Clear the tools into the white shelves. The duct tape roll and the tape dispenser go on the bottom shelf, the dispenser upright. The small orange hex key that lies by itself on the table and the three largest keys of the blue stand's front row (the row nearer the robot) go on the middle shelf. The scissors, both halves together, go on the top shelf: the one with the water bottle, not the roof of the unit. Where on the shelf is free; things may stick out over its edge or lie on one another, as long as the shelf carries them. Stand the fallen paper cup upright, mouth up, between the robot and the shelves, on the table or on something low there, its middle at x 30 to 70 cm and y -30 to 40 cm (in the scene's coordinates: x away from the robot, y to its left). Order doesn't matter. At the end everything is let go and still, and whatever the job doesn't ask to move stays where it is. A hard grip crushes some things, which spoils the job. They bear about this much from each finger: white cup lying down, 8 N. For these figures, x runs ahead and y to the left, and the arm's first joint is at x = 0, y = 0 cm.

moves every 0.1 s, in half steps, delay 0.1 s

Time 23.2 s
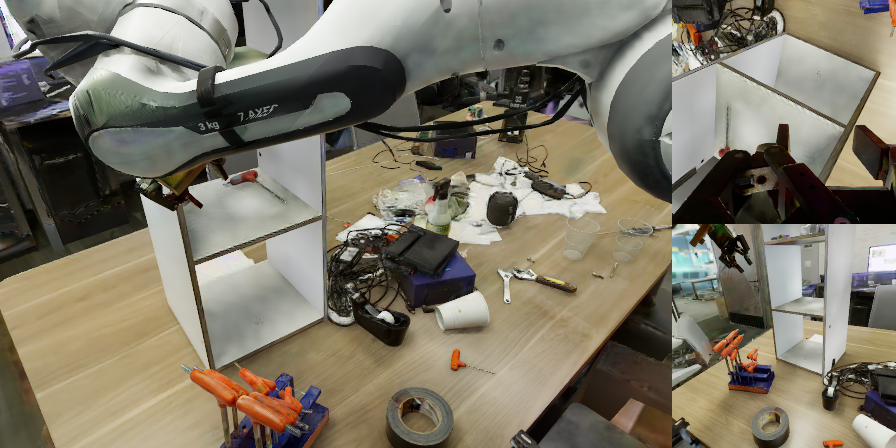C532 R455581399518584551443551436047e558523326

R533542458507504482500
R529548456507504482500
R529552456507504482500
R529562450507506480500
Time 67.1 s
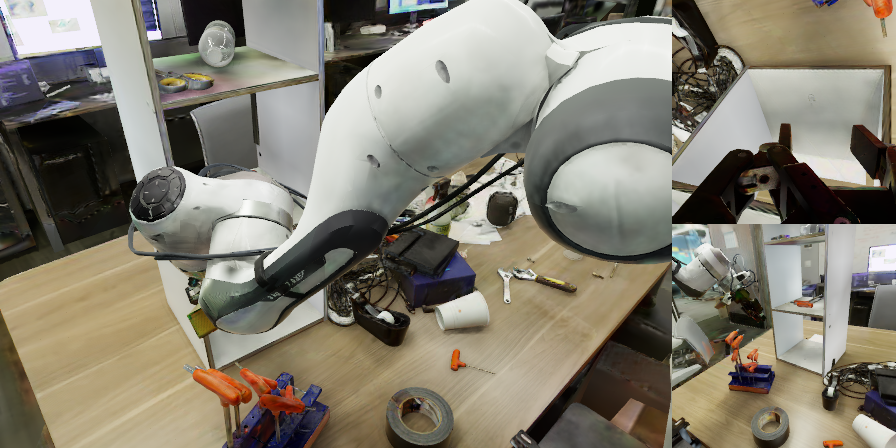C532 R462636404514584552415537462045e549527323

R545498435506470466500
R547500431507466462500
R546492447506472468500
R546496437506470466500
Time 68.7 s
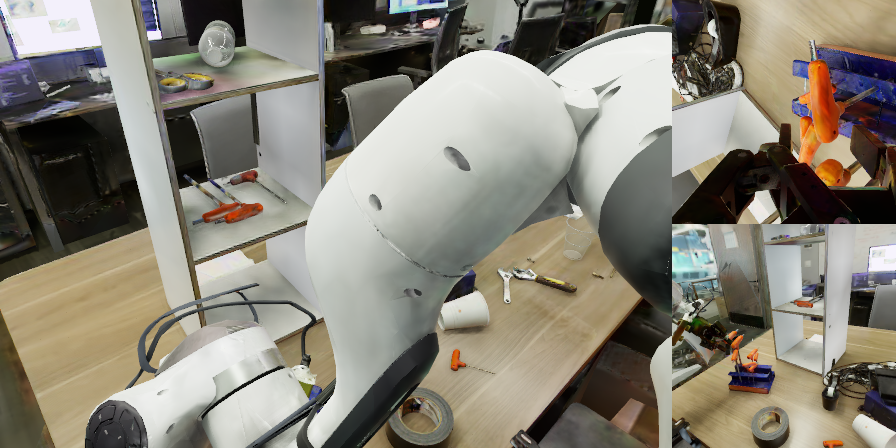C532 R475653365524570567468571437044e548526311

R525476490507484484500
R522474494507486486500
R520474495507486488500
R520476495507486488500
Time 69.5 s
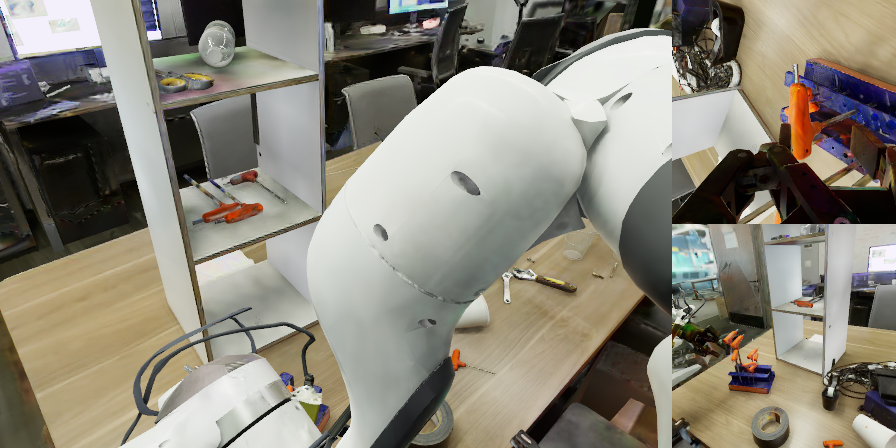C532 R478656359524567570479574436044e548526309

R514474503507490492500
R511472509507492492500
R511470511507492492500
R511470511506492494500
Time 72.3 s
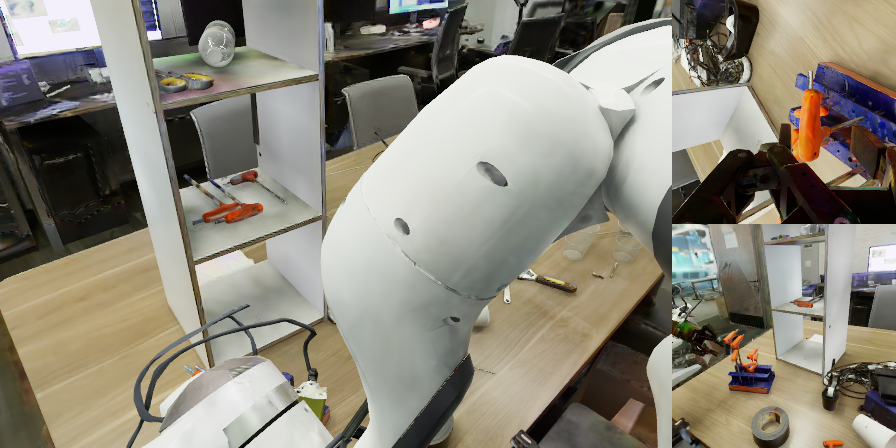C532 R480653359523564573485577437044e550524308

hold
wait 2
R505510510500496500500
R510520523500494500500
R518532537500492500500
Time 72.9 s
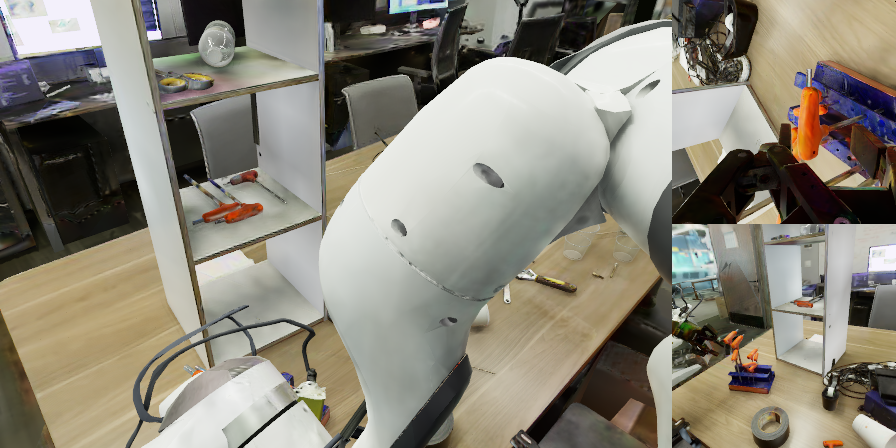C532 R479653360522564573485576437044e549525309

R523538544500492500500
R527542550502494500500
R527542550502494500500
R521538544
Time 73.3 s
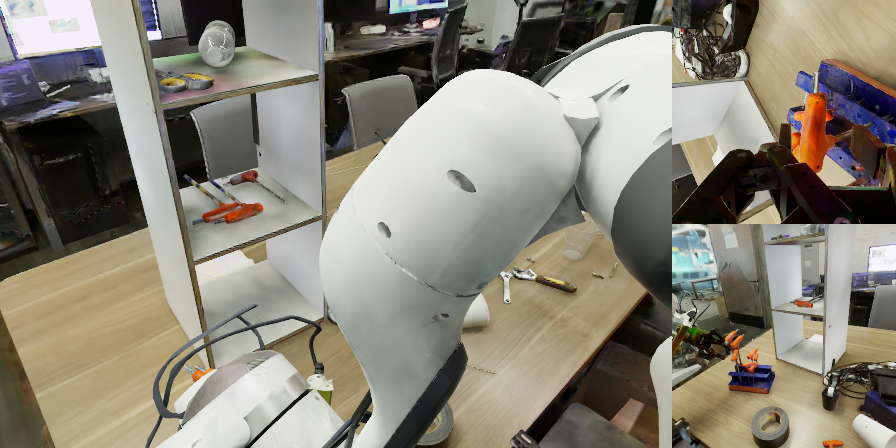C532 R481658366520564574489576436044e548526311

R518532537
R514524527
R511518521
R507510513
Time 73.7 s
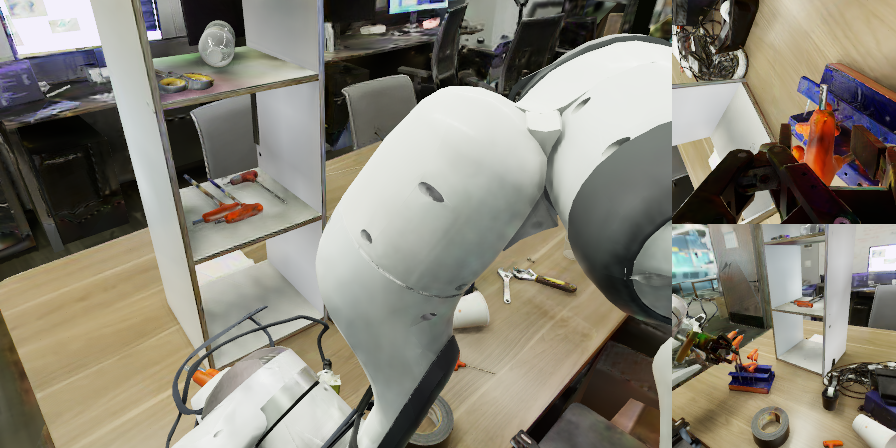C532 R483664371519564574490576436044e545528313

R505504508
R504500506
R504498506
R504498504502500502460
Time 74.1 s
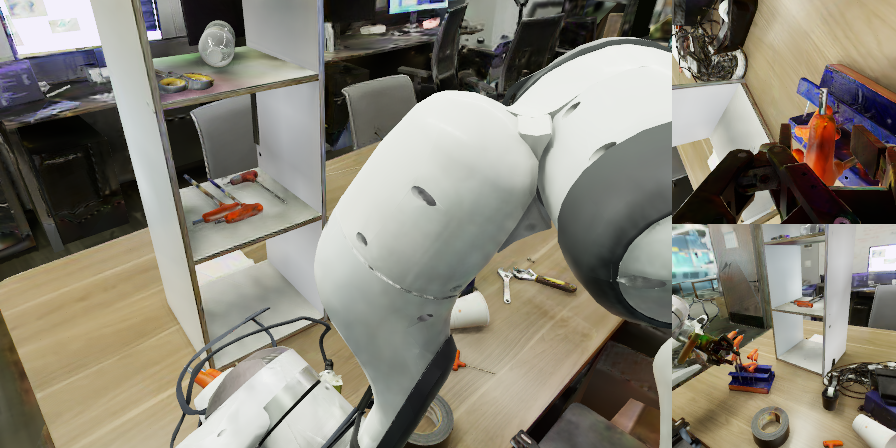C532 R483665372519564574490576436044e545528313

R506498500502500502460
R504498498500500502460
R504498496500500500467
R502496496500500500476
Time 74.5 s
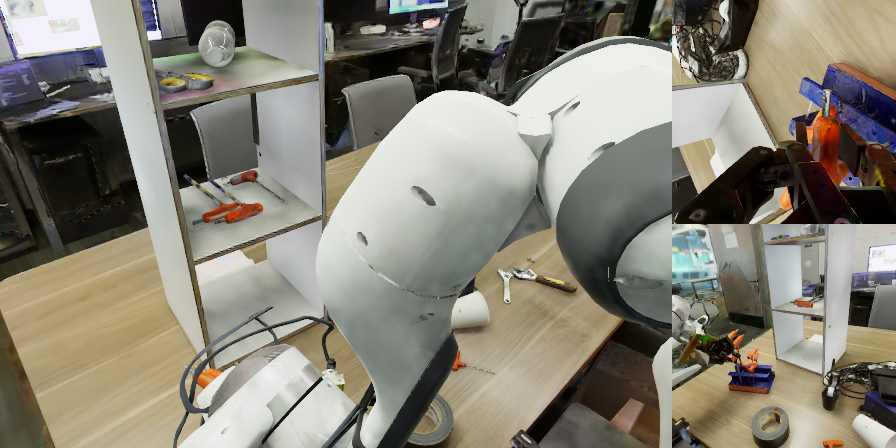C532 R484665373518564575489577437022e545528313

R502496496500500500478
R502496498500500500478
R502496498500500500478
R502496498
R502496498
R502496498
R502496498
R504486498498500498490
R504476498496500494490
R504462496497500492490
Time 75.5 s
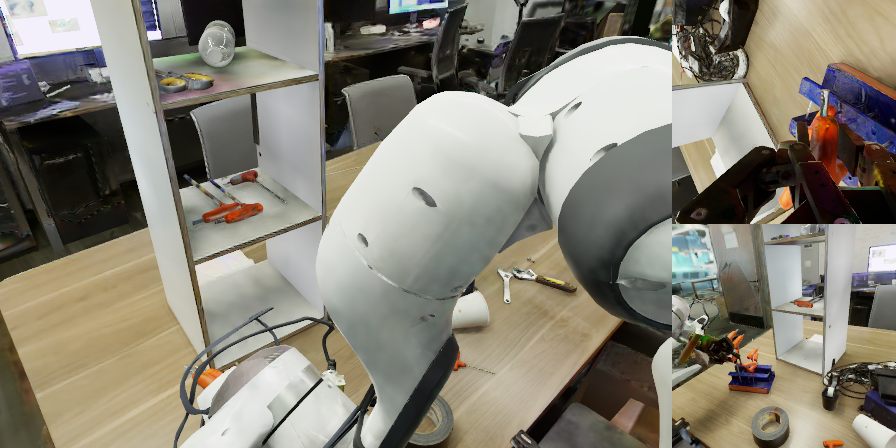C532 R484664373518564575489577437021e545528313

R504448496495500490490
R506432496495502490490
R508420497495502490490
R510412495497502490490
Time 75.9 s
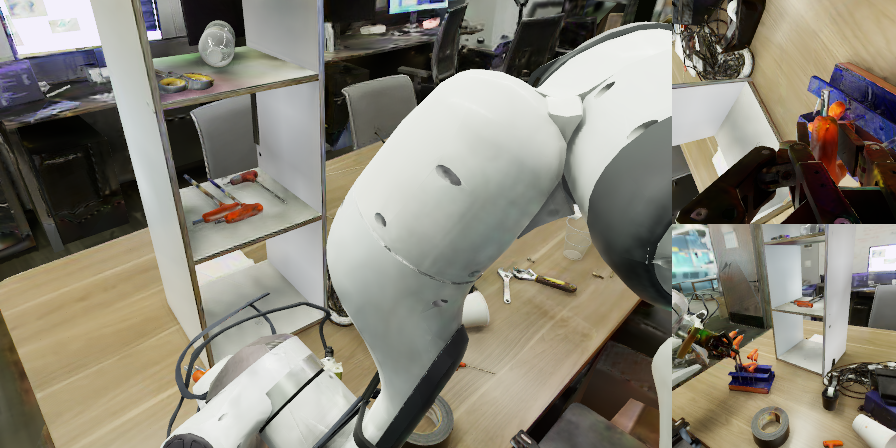C532 R483659373519565574490576436021e549525312

R510408495497500492490
R513414493497500492490
R513422493496500494490
R513432493496502494490
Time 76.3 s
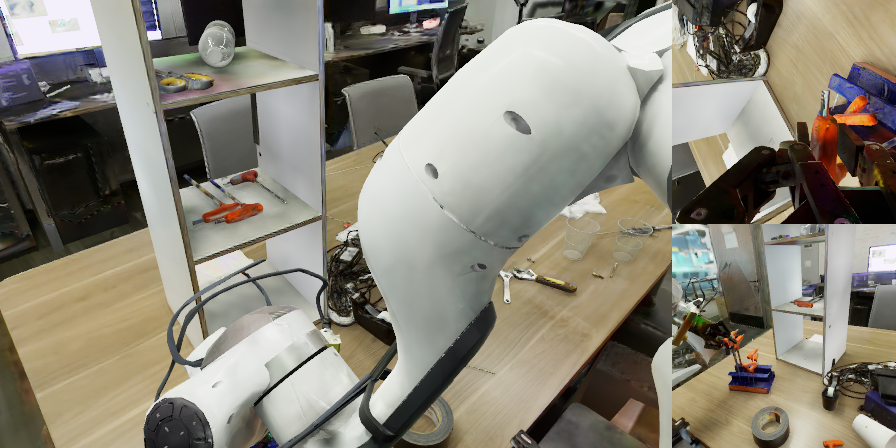C532 R483647373519565574491576436021e556521312

R513442493497502492490
R510460495497502492490
R508476495497502492490
R506488494498502494490
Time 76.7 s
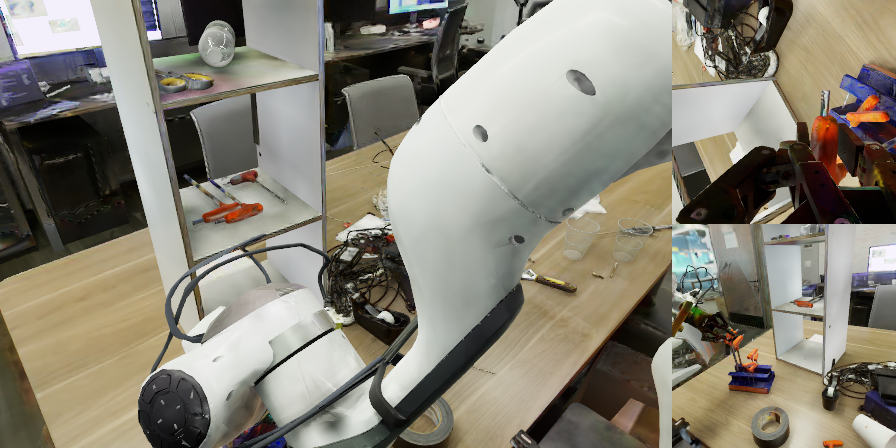C532 R484639373519565574491576435021e562518312

R506494496498502494490
R506494496498502494490
R504494496498502494490
R502494498498502494490
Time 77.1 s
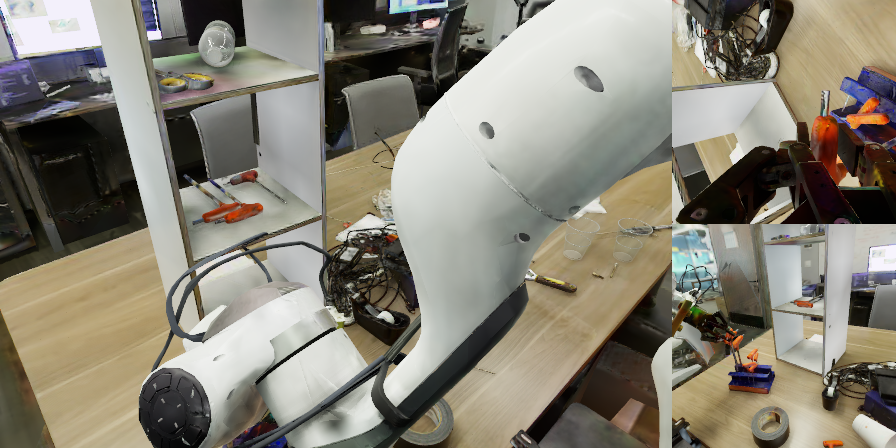C532 R485639372520565573491576435021e563518312

R498494500
R496494504
R494496506
R496500506
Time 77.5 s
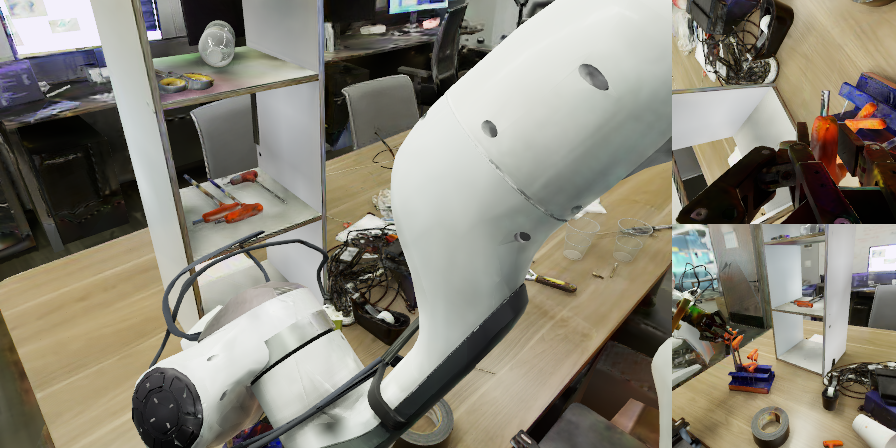C532 R485638372522565573493576435021e563518312

R498502504
hold
R498504500
R498504498
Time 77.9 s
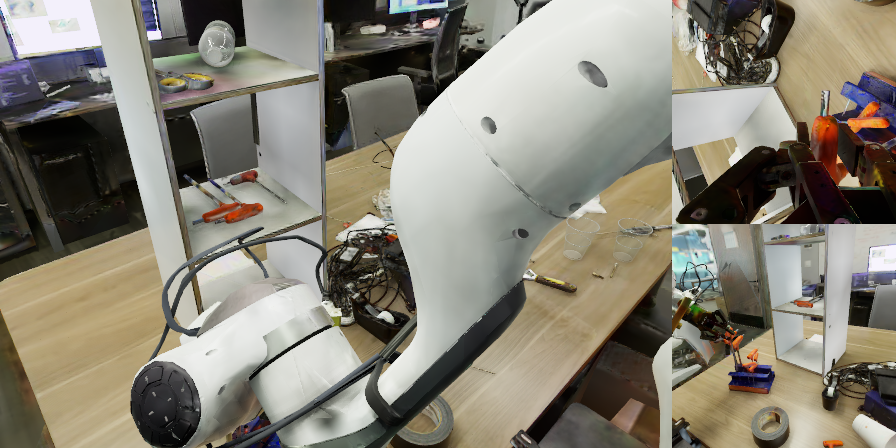C532 R485638372522565573493576435021e563518312

R498504500
hold
hold
hold
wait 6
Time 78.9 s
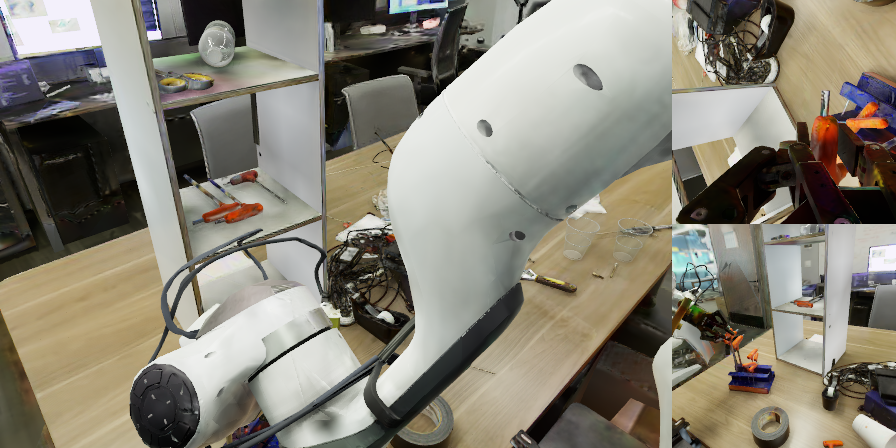C532 R485638372522565573493576435021e562518312

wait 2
R500494506498506506490
R499488512497510512490
R499480522497518522490
R498472528496524528490
R496466534494530536490
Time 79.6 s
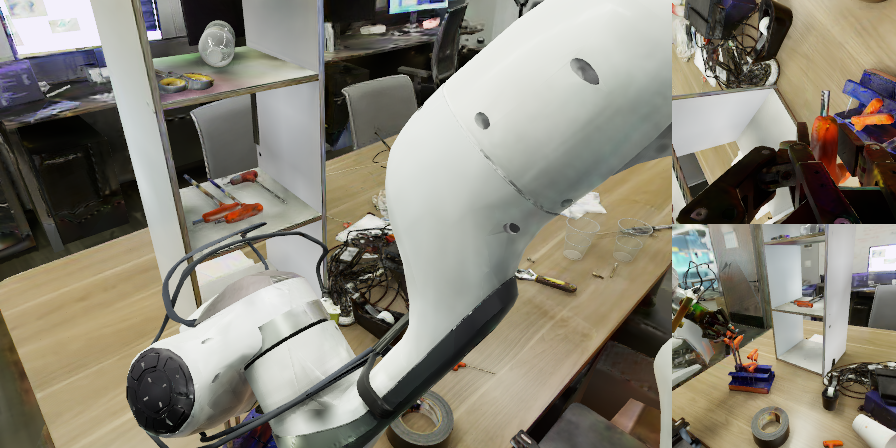C532 R484637375524567571484574435021e563518313

R496458536491534541490
R495454538491538545490
R497452538491538545490
R497452538493540548490
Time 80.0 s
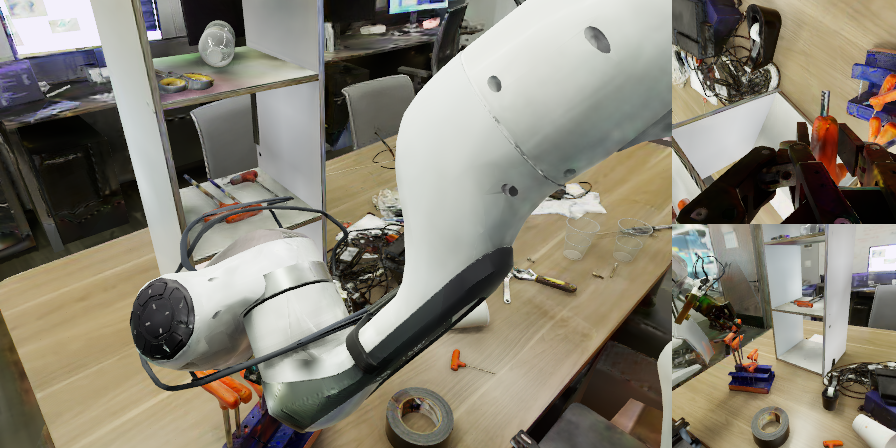C532 R483632380524572565463568437021e565517314

R496454536493540548490
R496456536493540548490
R495456538493538546490
R495456540493538546490
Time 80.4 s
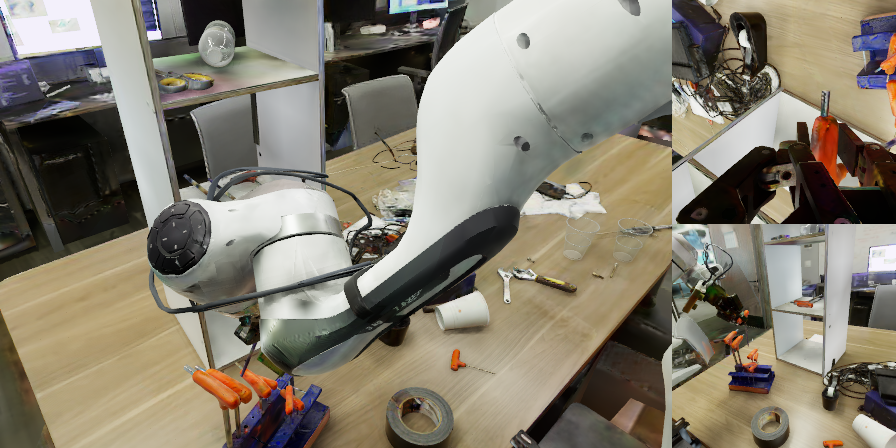C532 R483626387520579558438556445021e570516316

R495456542493540546490
R497458546493540546490
R497458550493540546490
R496460552493540546490
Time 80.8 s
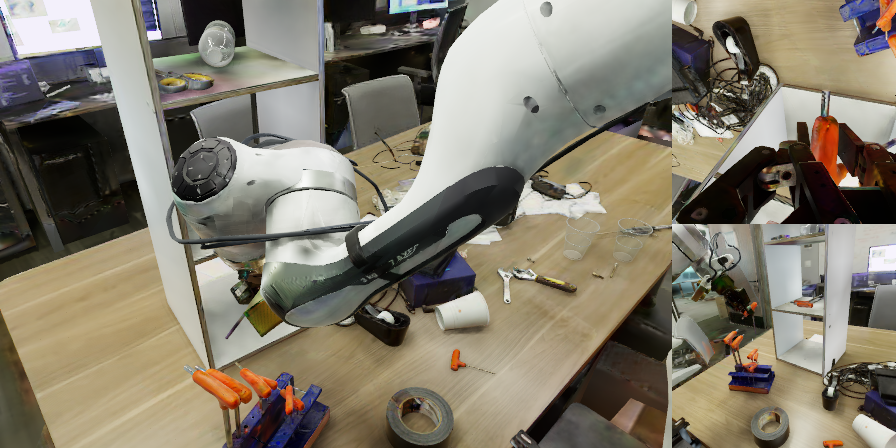C532 R482620395515585551418540458021e573515317

R496460554493540546490
R496458556493540546490
R496458556493540544490
R496458556493542544490
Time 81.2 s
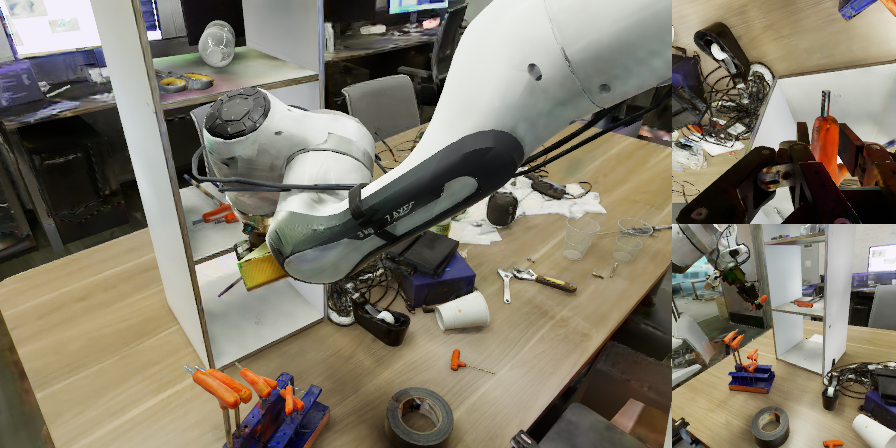C532 R482615404507589546405520475021e575515319

R496458556493542544490
R494458556495542544490
R494458556495540544490
R492464558495540544490
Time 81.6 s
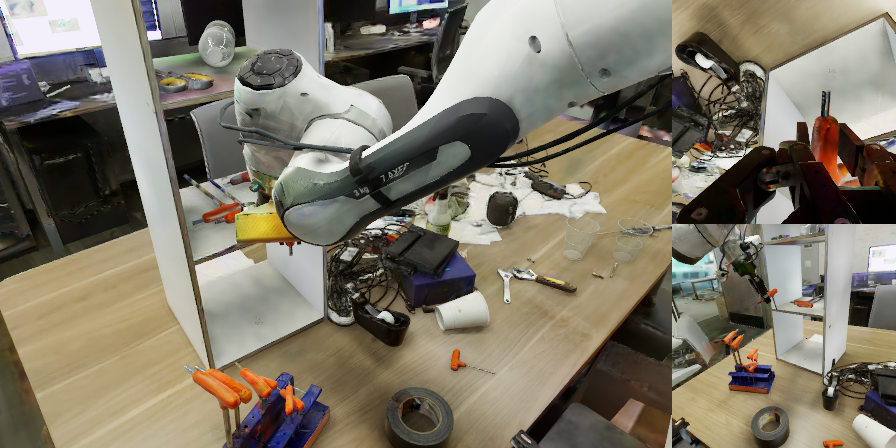C532 R481609413498591542400500495021e577515320

R490470559493542544490
R483484567493542544490
R477496573493542544490
R466516582493542542490
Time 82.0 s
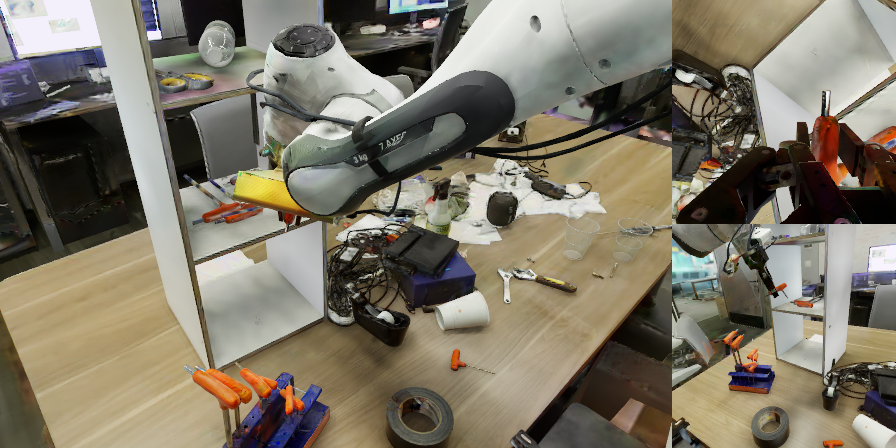C532 R481605422487591540403480516021e577515322

R458532587493542542490
R463530568498530530490
R461534570498530528490
R459534573498532530490
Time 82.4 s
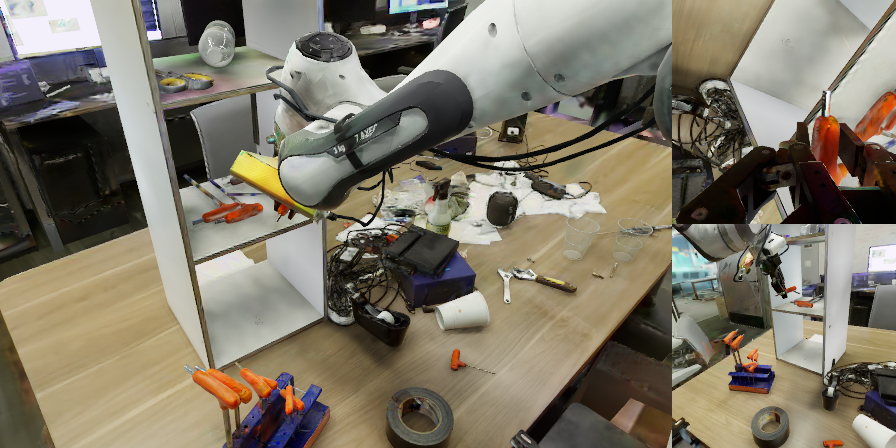C532 R477608432478589539413464533021e571517326

R464526562498528526490
R463530572498530528490
R459532575496532532490
R464526564496526528490
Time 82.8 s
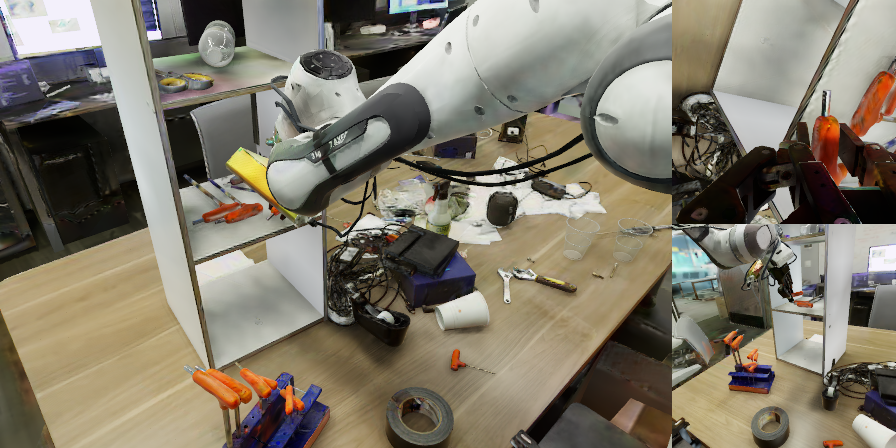C532 R473613440472587540424455546021e564521330

R461532570496528528490
R461532570498530528490
R464524558498524524490
R468528554499522522490
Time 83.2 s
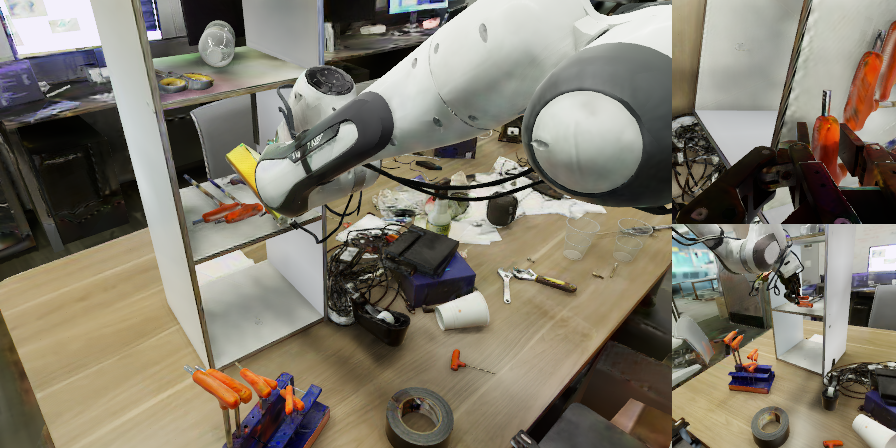C532 R469618449467585541437447557021e558526336

R471526548499520520490
R475522542499518518490
R477522537501516516490
R480520529501512514490
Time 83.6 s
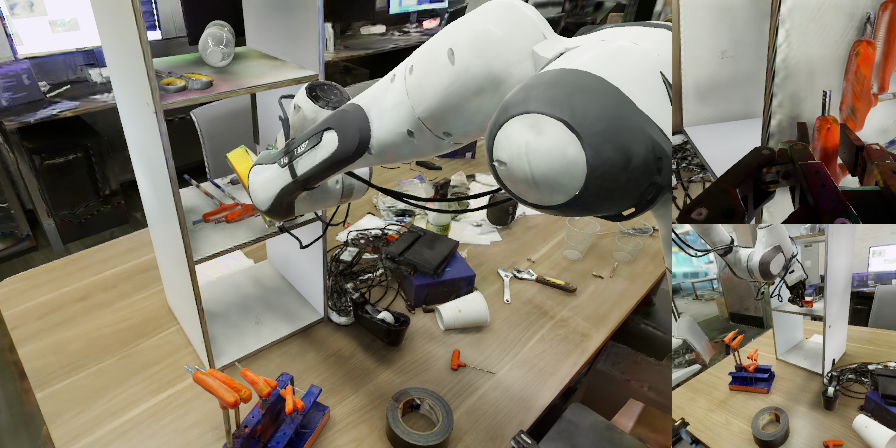C532 R466623455464583543446444563021e553531340

R482518523501510512490
R487516517501508508490
R491514511502506506490
R493508510504504506490
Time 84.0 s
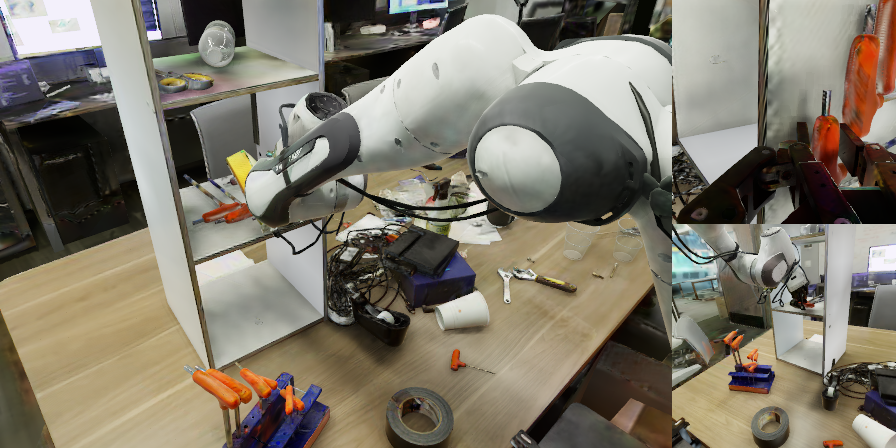C532 R464627457463582543450443565021e551534343

R494502506504504506490
R496498506502504504490
R493496508502502504516
R491492511502502504516
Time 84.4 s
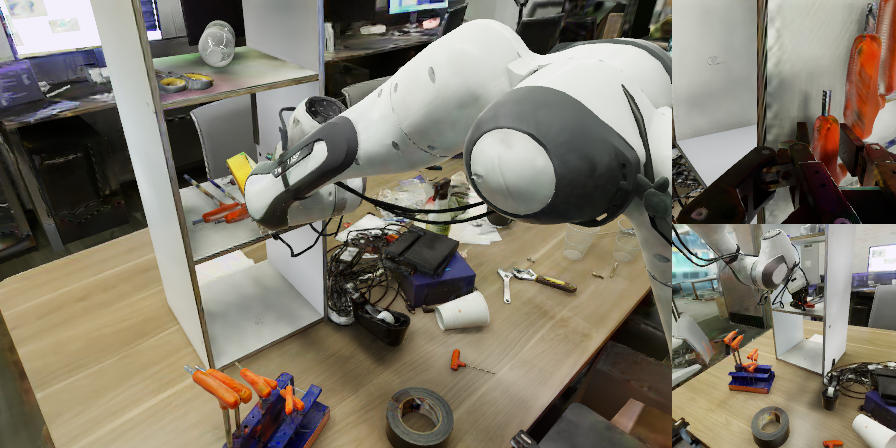C532 R464627458462581544451442565021e551534343

R491492511502502504516
R493496508502502502509
R496500506
R496500504
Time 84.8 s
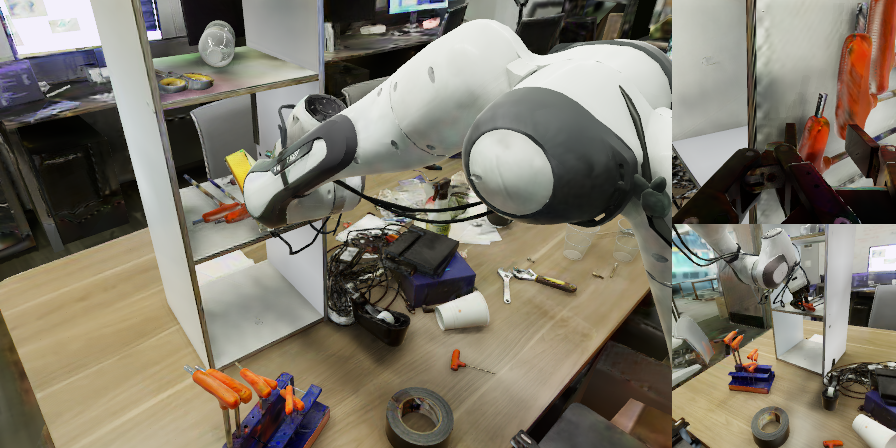C532 R463626459462581545451441565037e551535344

hold
hold
hold
hold
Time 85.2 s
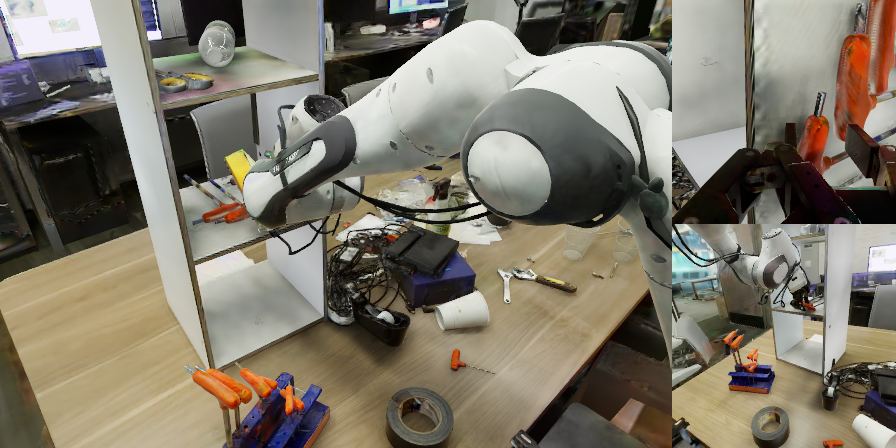C532 R463626459461581545452441565037e550535344

hold
hold
hold
R504486496
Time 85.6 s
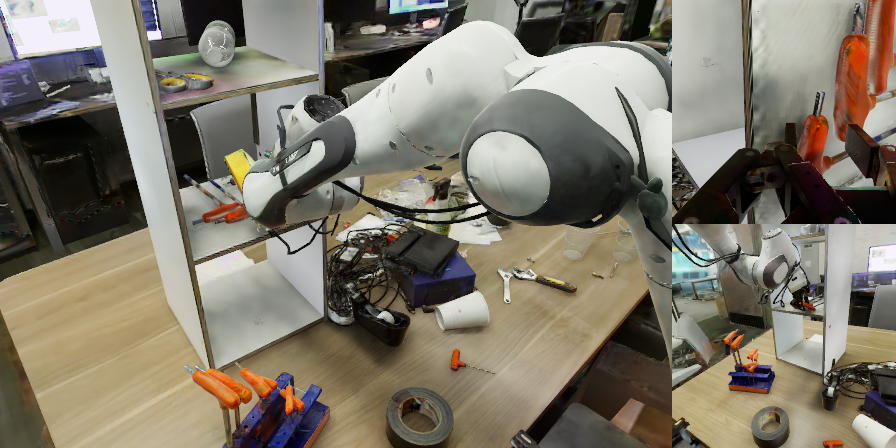C532 R463626459461581545452441565037e550535344

R509472493
R519462485
R532456476
R556464468498498496500
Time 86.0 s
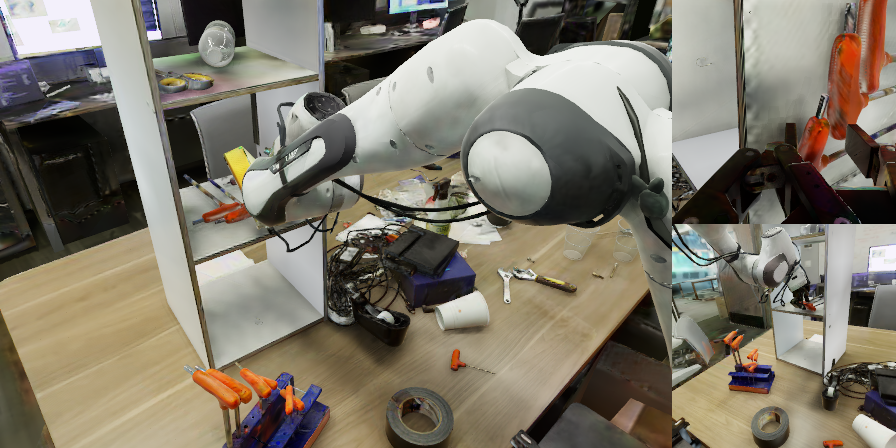C532 R462624460461580546453440565037e551534343

R579476457497496492500
R597502453497492488500
R608522449497488484500
R604532451497486484500
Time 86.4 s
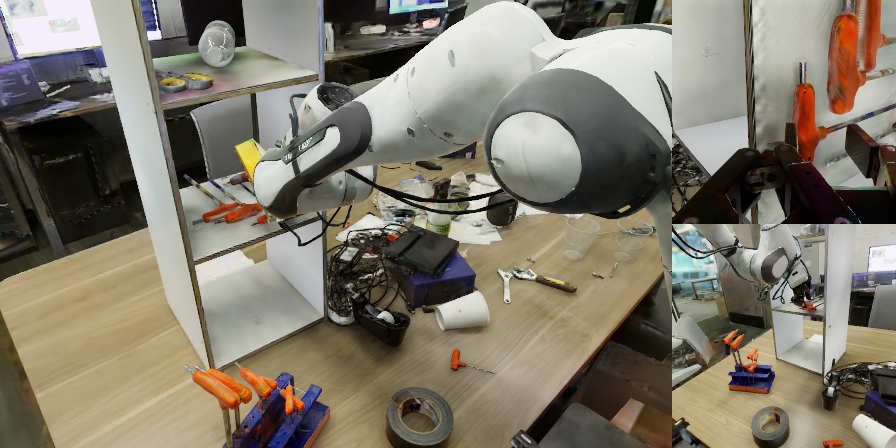C532 R469622458462581545453441565037e555530341

R603540453497486484500
R599544455497484484500
R597548455497482482500
R575534459499484486500
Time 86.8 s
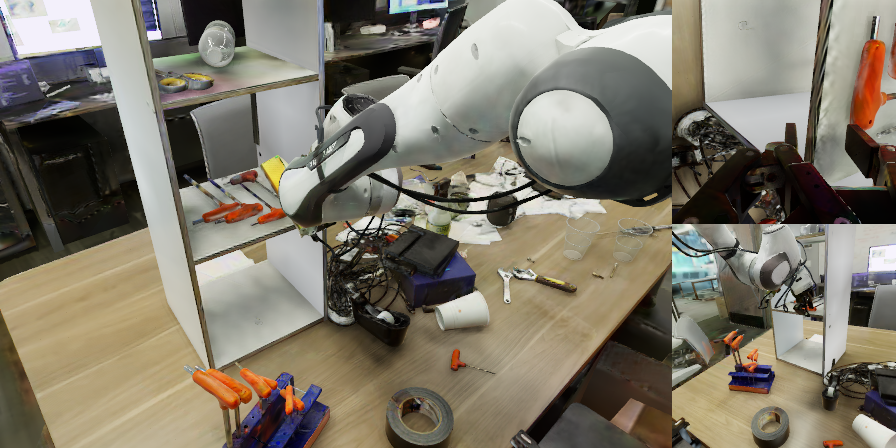C532 R483629455467584543446446565037e559527340

R575534459499484486500
R577534457499482486500
R585542456497480484500
R573530461499482486500
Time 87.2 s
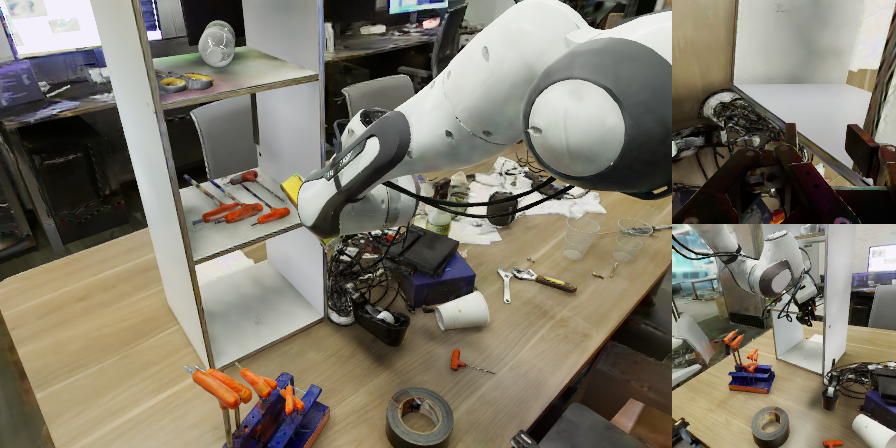C532 R492636453471587540440450562037e561526341

R575532463499484486500
R577534461499482484500
R583540458497480482500
R571530463497482484500
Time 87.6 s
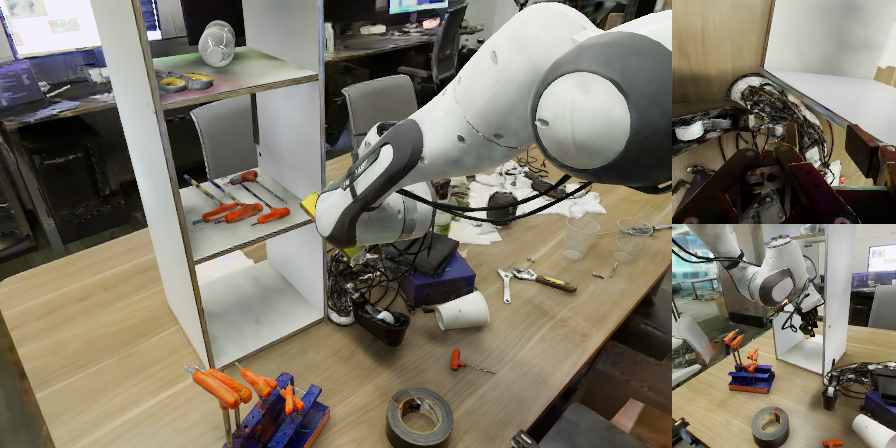C532 R502643451475589538433456560037e563526342

R575530463497482484500
R577532463499482484500
R585540460499480482500
R573530465499482484500
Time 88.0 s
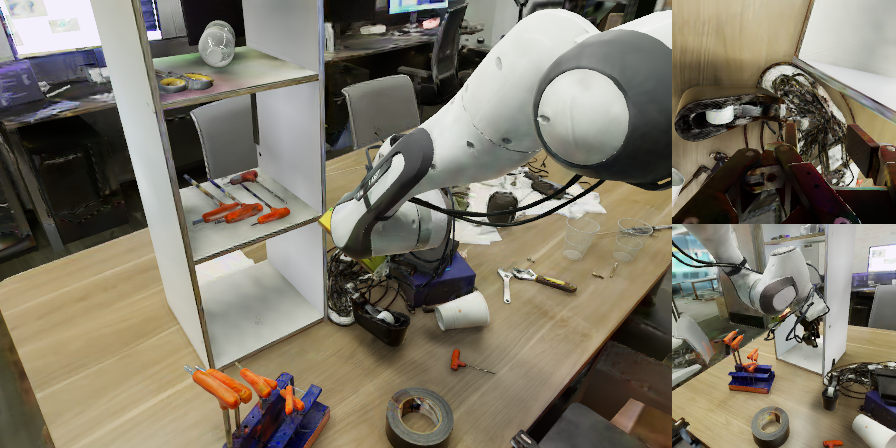C532 R512650449480591535427462557037e565526343

R575532465499482484500
R577536465499480484500
R585542464497480482500
R570534469499482484500
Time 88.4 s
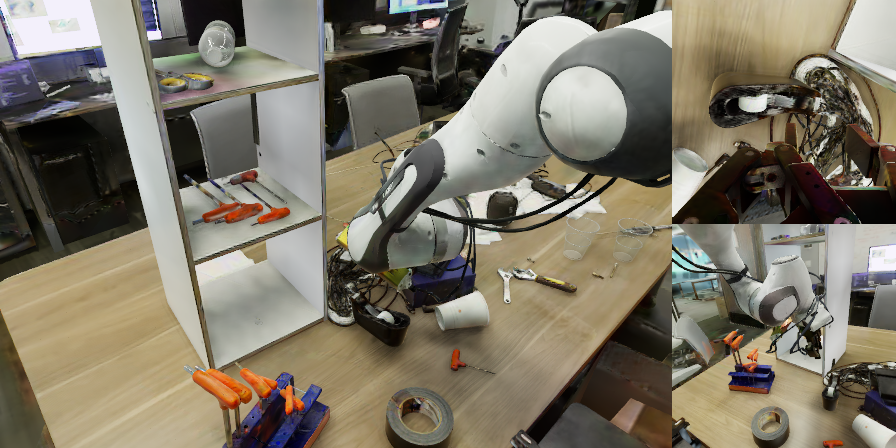C532 R522656446484593533422468554037e566526344

R570538471499482484500
R572544471499480482500
R582554470499480480500
R570546475499482484500
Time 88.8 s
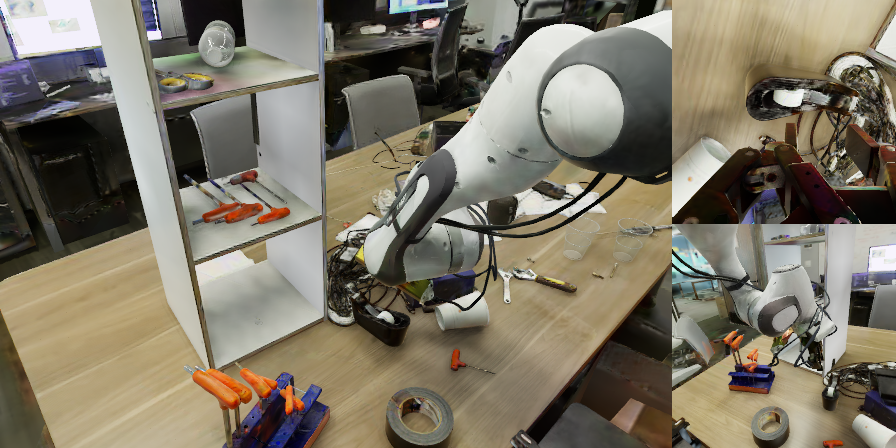C532 R531662443489594532417474550037e567526345

R572548475499482482500
R574550475499482482500
R580556473499480480500
R566546474501482484500
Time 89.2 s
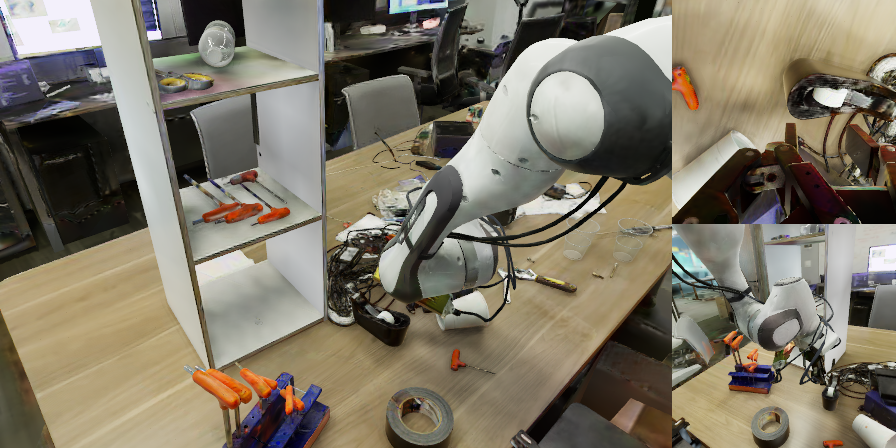C532 R541670441495595530413480546037e567528348

R568548475501482484500
R570552473501482482500
R578558471499480482500
R566546474499482484500
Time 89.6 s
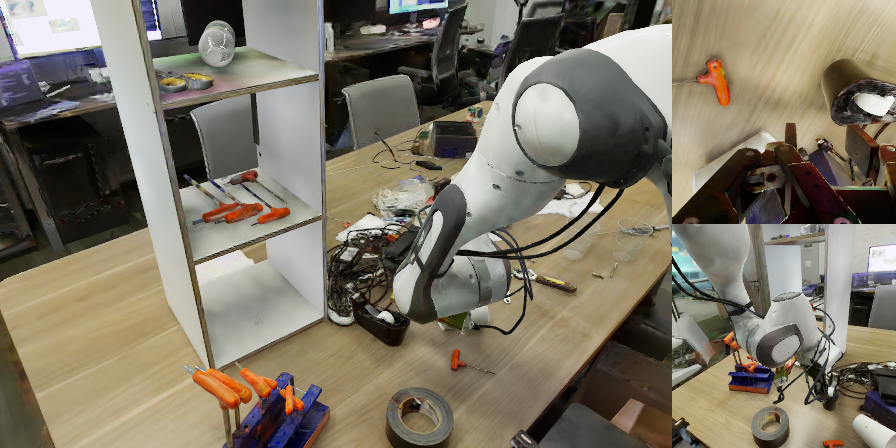C532 R549677438500595531410486541037e565531351

R562544476499484484500
R558538480499484486500
R554534480499484486500
R548532479499484488500
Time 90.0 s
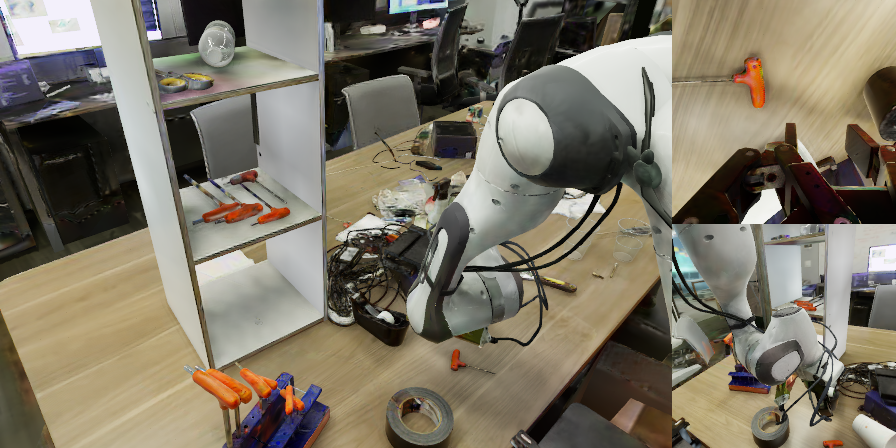C532 R558684436504595530408492538037e564534355

R535522482499486490500
R531518484499488492500
R529512484501488492500
R529510486501488492500
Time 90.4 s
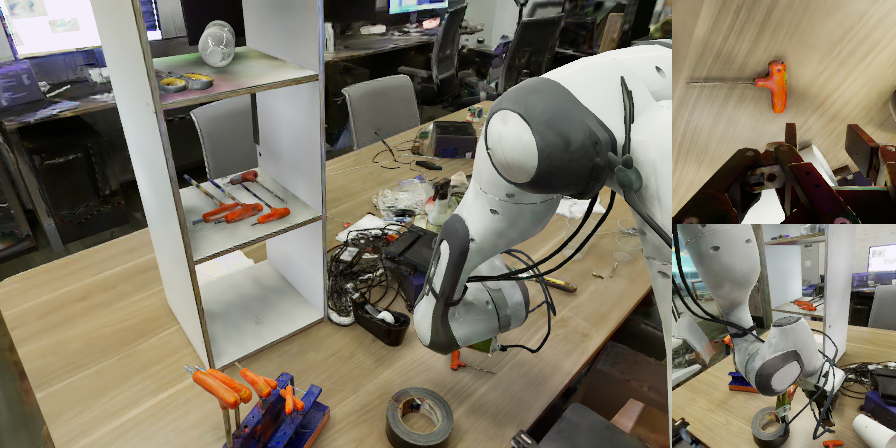C532 R562689435507595530407496535037e562537357

R529510484499488492500
R527512484498488494500
R525510484498488494500
R525510484498488494500
